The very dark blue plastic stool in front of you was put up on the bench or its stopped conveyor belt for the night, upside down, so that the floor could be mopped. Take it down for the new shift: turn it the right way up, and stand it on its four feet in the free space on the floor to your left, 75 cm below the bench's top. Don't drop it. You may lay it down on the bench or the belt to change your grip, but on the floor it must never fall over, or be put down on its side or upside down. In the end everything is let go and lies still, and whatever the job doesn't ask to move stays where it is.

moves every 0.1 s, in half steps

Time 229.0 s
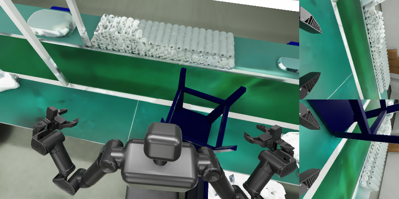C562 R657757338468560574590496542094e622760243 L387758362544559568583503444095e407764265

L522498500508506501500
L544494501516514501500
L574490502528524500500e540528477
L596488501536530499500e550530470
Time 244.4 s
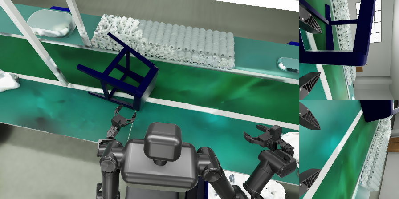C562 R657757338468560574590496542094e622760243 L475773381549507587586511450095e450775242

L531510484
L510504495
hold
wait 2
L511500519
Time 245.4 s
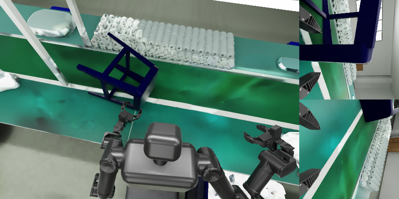C562 R657757338468560574590496542094e622760243 L484775392550508586585511449095e441779253

L533500547500502500494
L521498536502500500487e468510548
L516500527500500498490e459502539
L509500513500502500460
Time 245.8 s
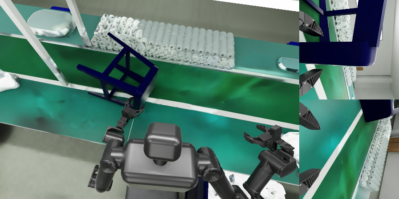C562 R657757338468560574590496542094e622760243 L488775398550508586585511449084e437782262

L504498504500502500460
L500500500500500500460
L500500502500500500460
L500500500500500500460
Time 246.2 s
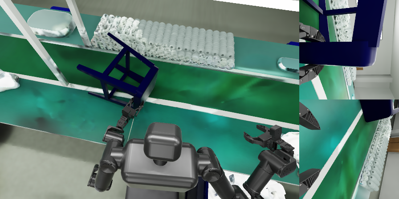C562 R657757338468560574590496542094e622760243 L488775398551508586585511449051e436782262

L500500500500500500460
L500500500500500500460
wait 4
L498478500496500494490
L496454502493500487490
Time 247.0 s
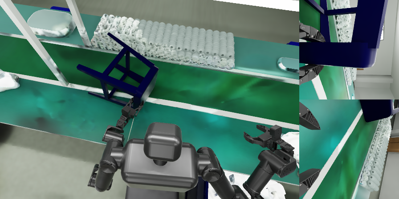C562 R657757338468560574590496542094e622760243 L488774398551510586585507448051e436782264

L490412501492500477490
L488376501492500471490e497512546
L484362501494500469490e497516566
L482366501494500473490
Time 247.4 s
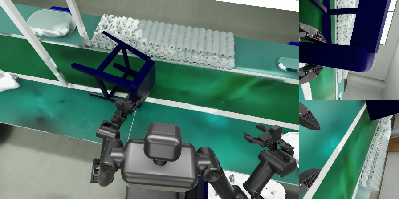C562 R657757338468560574590496542094e622760243 L486759398552509585585488449052e437784270

L476364502494498471490
L472362504494498469490
L465362505494496469490e577490702
L461360507492496467490e487464668
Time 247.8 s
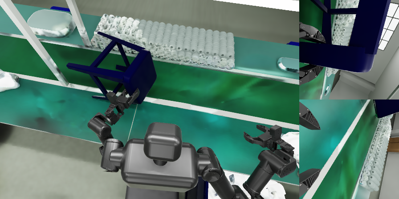C562 R657757338468560574590496542094e622760243 L481736399553508585581465453053e450787300

L451360506489496463490e400454603
L444352500483498455490e358444567
L436356499478498448490e358442547
L436376501474500450490e383442539
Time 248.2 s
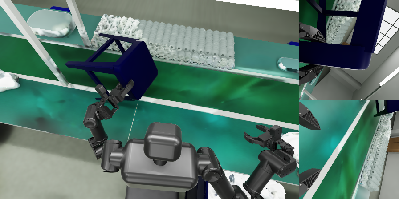C562 R657757338468560574590496542094e622760243 L473713399552501585570441459052e434780311

L441410506475498456490e426456528
L451432506481498462490
L460446501485500465490
L456448501485498465490
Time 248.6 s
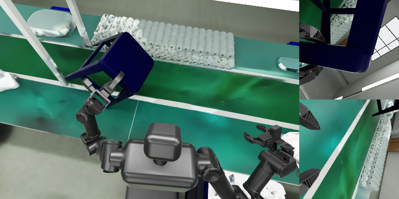C562 R657757338468560574590496542094e622760243 L462701400551501586551419470053e424774316

L452450500483496465490
L450452502482496467490
L452454502482496467490e462474499
L450456500482496467490e452472492
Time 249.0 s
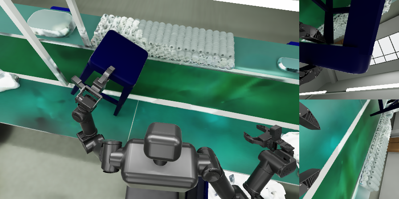C562 R657757338468560574590496542094e622760243 L452693402548502588530406486053e420770317

L450468498484496469490
L448474498486494469490
L452482496490494471490e477494480
L458488495494494473490e474498468
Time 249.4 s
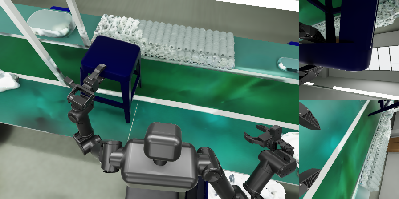C562 R657757338468560574590496542094e622760243 L442692402545503589509400499052e416769315

L466498495495494482490
L474500496497496484490
L488490493503500490490
L496486494e489496489
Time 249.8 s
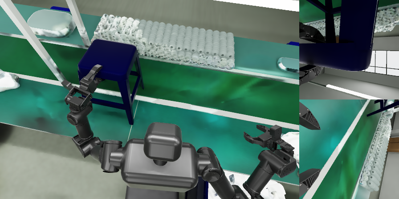C562 R657757338468560574590496542094e622760243 L438694403544504590501400504052e416770313

L498482494e487494491
L496484494
L498482494
L498482494
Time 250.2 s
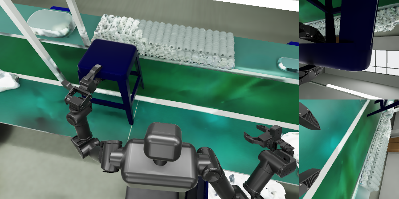C562 R657757338468560574590496542094e622760243 L438694403544503590501400503052e415770311

L500484494
L500490496
L500494498
hold
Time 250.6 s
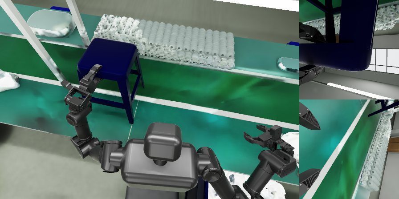C562 R657757338468560574590496542094e622760243 L438692402544501590500400501052e414769311

hold
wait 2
L477500488500492500490
L452498478500486500490
L415502463500476500490e483504455
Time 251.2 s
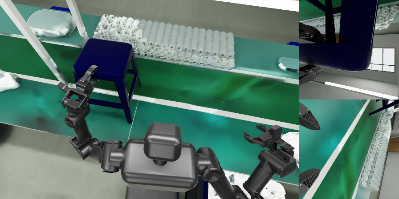C562 R657757338468560574590496542094e622760243 L431691399538500593500400500052e414770309

L391502452500470500490e478504440
L380502447500466500490
L382502447500466500490
L384504443500466500490e486502445
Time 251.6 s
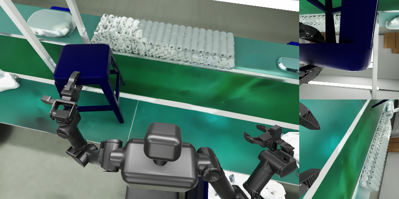C562 R657757338468560574590496542094e622760243 L411690389518499598500400499052e412771301

L386502439500466500490e483498437
L391502432498466500490
L395500428498468500490
L400500418500468500490e494500441
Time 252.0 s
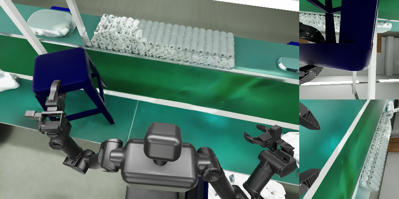C562 R657757338468560574590496542094e622760243 L386689373492498600500400498052e410771290

L404502412500466500490e495498429
L413506405496466500490
L419504402496466500490
L428500396498468500490e507498438
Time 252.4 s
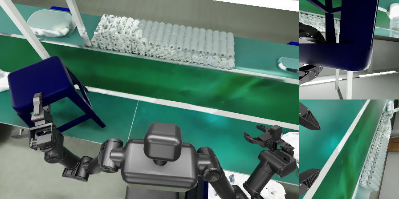C562 R657757338468560574590496542094e622760243 L368689354469499595499400498052e411771280

L434498391500468500490e510496425
L438502389498468500490
L439502385496468500490
L445502383496470500490e515490431
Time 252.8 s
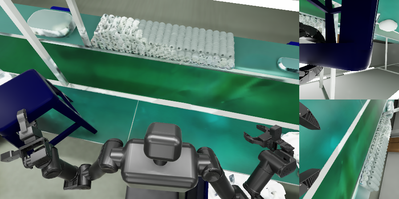C562 R657757338468560574590496542094e622760243 L356689330449498586500400498052e413771269

L447500382498470500490e522488419
L449502382496470498490
L451500382496472498490
L455502380496472500490e527486434
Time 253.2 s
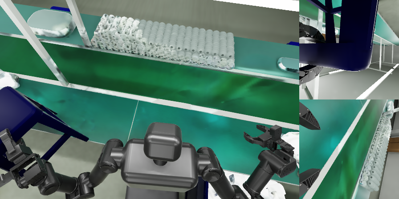C562 R657757338468560574590496542094e622760243 L347688309434499576499400498052e416770259

L455504378498470500490e536484424
L455512378496470498490
L457516380496472498490
L461532385496472498490
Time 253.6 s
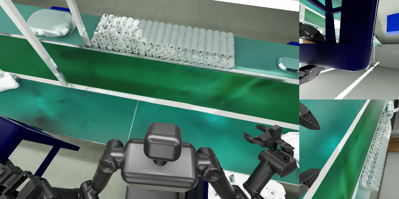C562 R657757338468560574590496542094e622760243 L338691284420500561499400499052e422768249

L462546389496474498490e542510475
L469574407498478496490e551524494
L476592422498480496490
L489612455498490496490
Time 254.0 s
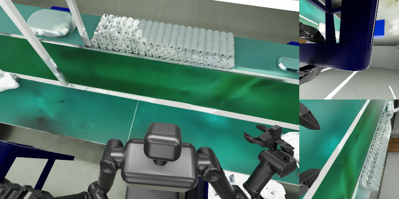C562 R657757338468560574590496542094e622760243 L332707263411502545497400499052e434775249

L498622480498496496490e546550558
L502628498e539548573
L506626502500500496490
L508622503
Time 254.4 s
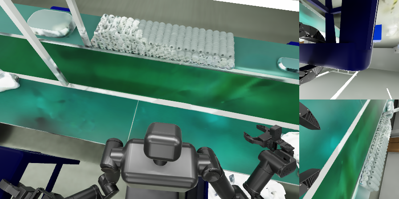C562 R657757338468560574590496542094e622760243 L332733261410505543495400500052e444784261

L508622505500500496490
L508624507e524520558
L508624505e507516565
L506618502502500498490
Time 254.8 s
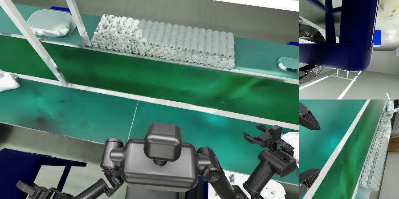C562 R657757338468560574590496542094e622760243 L334760261410507542493400501052e450788272

L506612500
L508618503500502498490e496504532
L506620502e486502531
L504612502502500498490
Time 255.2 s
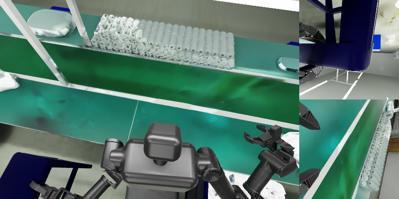C562 R657757338468560574590496542094e622760243 L336787262410510542490401501052e451789279

L506606502
L508610505500498500490
L510608507500498498490
L511608511500498498490
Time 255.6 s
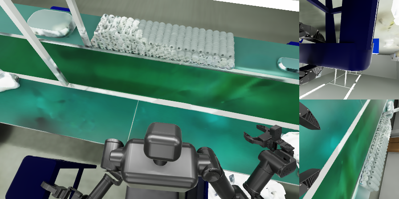C562 R657757338468560574590496542094e622760243 L338813262409511539488401501052e453789281

L511612515500498498490
L513610519500496498490
L512608523500496498490
L516608529500494498490
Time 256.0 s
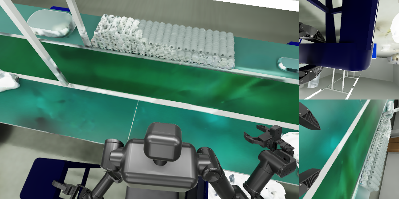C562 R657757338468560574590496542094e622760243 L342838266408514535485401501052e453789284

L518608533502492498490
L521608542502490496490
L525608546500490496490
L525594546500490496490e476498522
